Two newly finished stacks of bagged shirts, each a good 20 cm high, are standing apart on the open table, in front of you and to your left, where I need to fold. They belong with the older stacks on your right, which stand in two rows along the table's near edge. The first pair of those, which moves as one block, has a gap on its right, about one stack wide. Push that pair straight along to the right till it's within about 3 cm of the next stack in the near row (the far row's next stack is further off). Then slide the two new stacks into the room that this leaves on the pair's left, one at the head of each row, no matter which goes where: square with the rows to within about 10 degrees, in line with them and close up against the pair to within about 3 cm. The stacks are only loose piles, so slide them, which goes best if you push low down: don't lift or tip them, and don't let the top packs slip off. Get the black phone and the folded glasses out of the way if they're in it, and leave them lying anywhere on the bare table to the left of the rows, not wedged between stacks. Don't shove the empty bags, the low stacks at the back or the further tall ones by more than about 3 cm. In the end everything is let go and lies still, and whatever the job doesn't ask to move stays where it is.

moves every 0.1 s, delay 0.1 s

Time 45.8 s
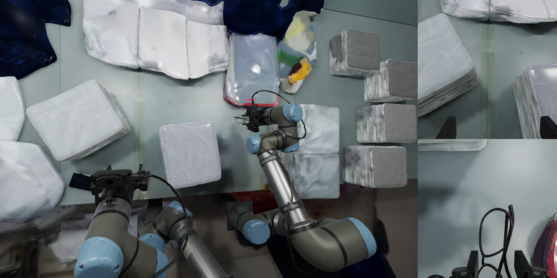C576 R599738284471596503492494600041 L471666232499589546600499502088

R434487547505497507490
R431493545504496504490
R431497546503496502490
R439510545501497496490
R449520544500498491490
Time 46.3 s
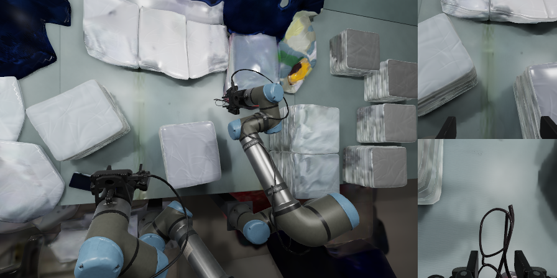C576 R570735305466594507487488598041 L471666232499589546600499502088

R469541541497500483490
R484554539495501478490
R500562529495503478490
R505559521496502481490
R506547510497502489490
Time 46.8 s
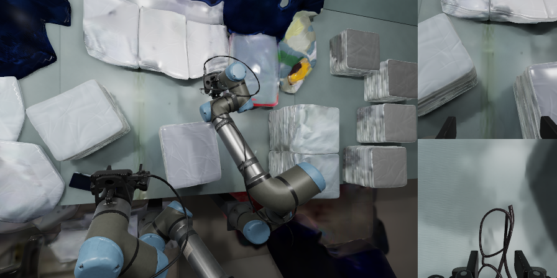C576 R563757320495600502487498599041 L471666232499589546600499502088

R503536506498501494490
R501525501
R501520501
R500512500
R500505500
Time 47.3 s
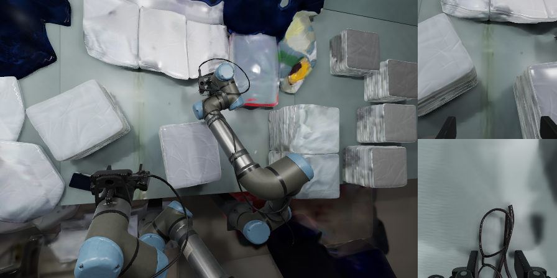C576 R564769322500600500488500599041 L471666232499589546600499502088

hold
hold
hold
R500501500500500500522
R500501500500500500522
R500500500500500500522
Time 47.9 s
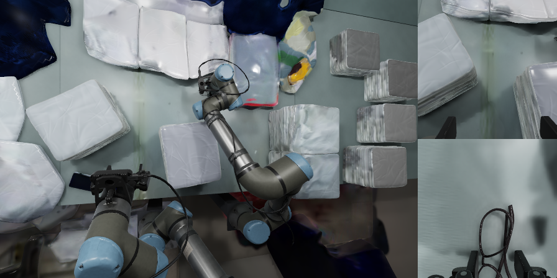C576 R564769322500600500488500599047 L471666232499589546600499502088

R500500500500500500517
R500500500500500500505
hold
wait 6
R500492500 L501507499499497497500
R500483500 L503513497498494495500
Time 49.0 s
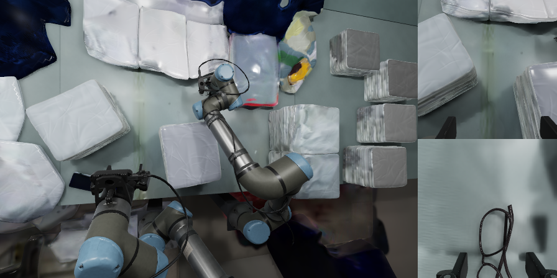C576 R564769322500600500488500599063 L471666232500589546600499503088

R505467494501501502500 L506527494497488489500
R510456489503502505500 L508534492496485486500
R524448474504504511500 L510548489493478481500
R534447466505506515500 L511555488491475479500
R546451456505507517500 L513565486489470476500
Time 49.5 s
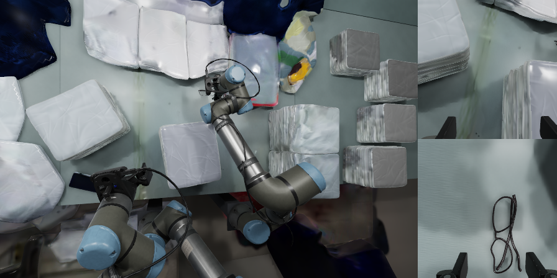C576 R571751314489599504492496600063 L475684228509591539593478530088

R550455455505507516500 L514566486488469476500
R558466453504506511500 L516569485485468477500
R562473454502506507500 L517569486483468479500
R569490457499505498507 L517570486481468480500
R572501461497505491507 L517569486480468481500
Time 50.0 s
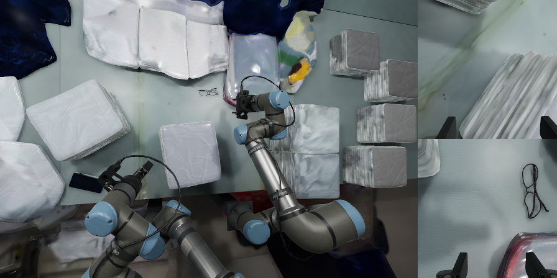C576 R596737293475596510504491600063 L482714222525593526555464576088

R573517464494503483512 L517569486480468482500
R572524465493502479506 L516568486479468483500
R565528457492502482512 L516565486479469484500
R560526449492503486507 L515563486479471485500
R549519437494504490512 L515555489483476488500
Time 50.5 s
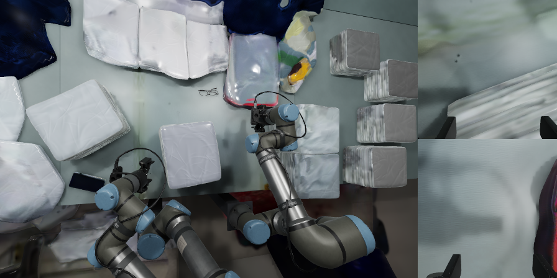C576 R627748274501600499507501600082 L489744216540591512503486599088

R541514431495503490505 L514547491486481491500
R533511425498503483505 L513532495491488495500
R530511426499503476500 L512523498494493497500
R526511438501501472500 L507510500498498499500
R525512448501501473500 L503505500
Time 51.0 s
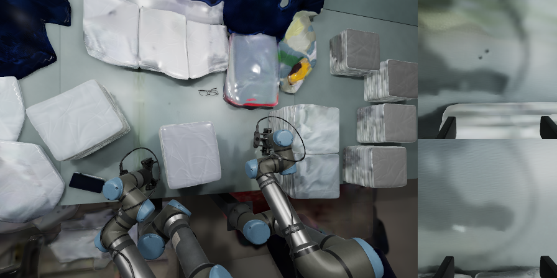C576 R642754242530595494512502599088 L494759213546588507484501599088

R521513468501500481500
R518513481500500488500
R510507495500500496500
R504503497
hold
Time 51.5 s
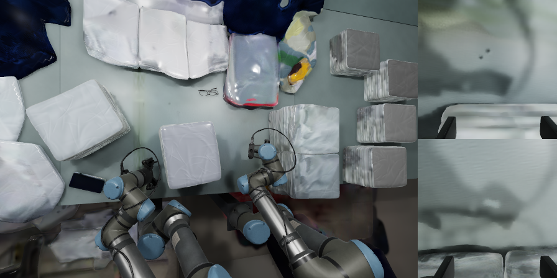C576 R649759233547588494512500599088 L494759213546588507484500599088

hold
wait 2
R506500501 L506500502
R512500503 L511500504
R520500504 L519500506
R523500505 L522499506
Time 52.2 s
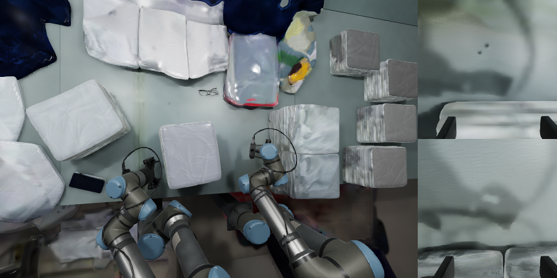C576 R652758234547588494512500599088 L497759215546588507484500599088

R522500503 L524499503500498499500
R518500502 L523500501500496500500
R517499501 L528500499500493500500
R519499501 L533500498500492500500
R523499501 L538499498500491499500
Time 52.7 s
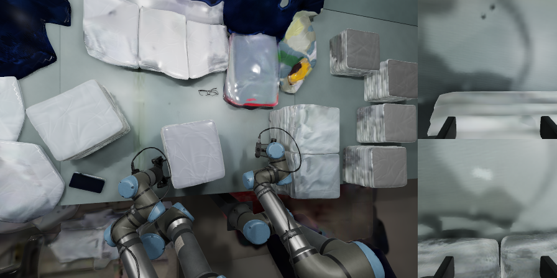C576 R661758235546588494512500599088 L509759215546588510477501597088

R524500501 L538499498500490499500
R524500500 L539499500500489500500
R525500500 L539500500500489500500
R524499500 L539500502501490500500
R525499500 L540500503500490500500
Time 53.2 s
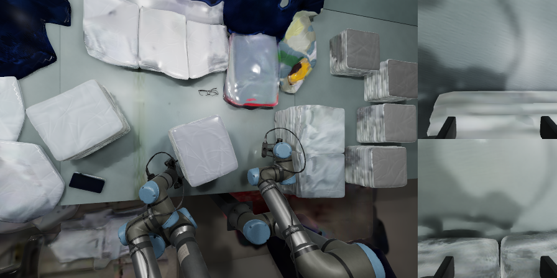C576 R670758235546588494512500599088 L526759215543588518462500592088

R524499500 L539499505500489500500
R525500500 L539499505500489500500
R525500500 L538500506500489499500
R525500500 L538500507500490499500
R525499500 L535500509500490500500
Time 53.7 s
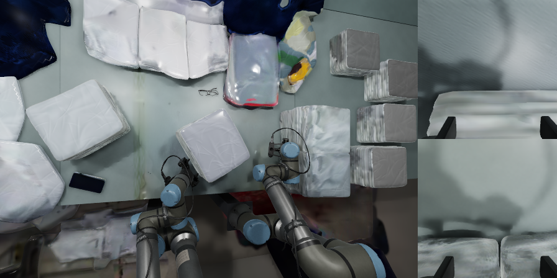C576 R680759235546588494512500599088 L543759217540588525447501584088

R525499500 L533499510500491500500
R525499500 L526499509500493500500
R525499500 L520499508500495500500
R525499500 L504500499
R525499500 L492500492
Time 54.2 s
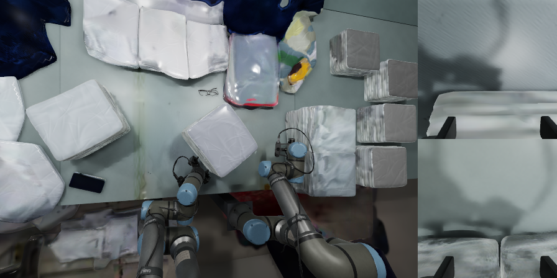C576 R690758235546588494512500599088 L554759221537588529438500579088

R525500500 L476499492498503501500
R525500500 L471498499496505503500
R525500500 L460496517492512506500
R524499499 L454496531490517508500
R524499500 L444494546490523507500
